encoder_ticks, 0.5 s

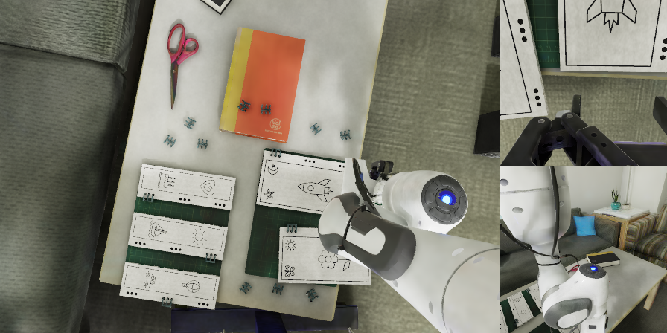R joints -19 72 -1 -103 6 176 72, 484 -195 66, 0 0 -100, 99 -16 0, 72. Camera 506 109 965, 5 -5 -100, 0 -100 5
1827,2871,2040,876,2118,4055,2866,72

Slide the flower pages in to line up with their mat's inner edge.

1781,2870,2055,835,2144,4096,2785,72
